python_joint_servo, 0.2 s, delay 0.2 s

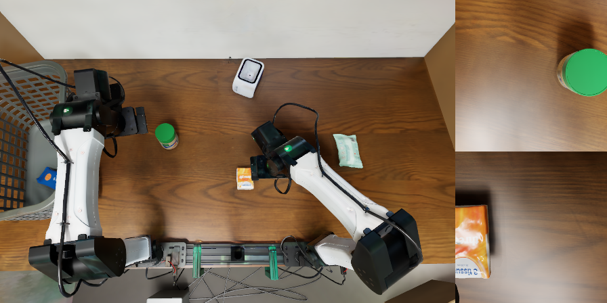R joints 31 85 60 -57 3 30, 242 -110 109, 15 2 -99, 5 -100 -2, 82. L joints 7 86 87 -68 -1 -3, 333 298 242, 39 7 -92, 19 -98 1, 92. Camera 19 18 871, 35 0 -94, -1 -100 0
right.servo_j([0.546, 1.488, 1.053, -0.991, 0.053, 0.523])
right.gripper.move(0.082)
left.servo_j([0.123, 1.495, 1.523, -1.193, -0.014, -0.060])
left.gripper.move(0.092)

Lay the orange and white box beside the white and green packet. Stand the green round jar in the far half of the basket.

right.servo_j([0.684, 1.540, 1.125, -1.002, 0.099, 0.692])
left.servo_j([0.023, 1.520, 1.397, -1.077, 0.002, -0.025])
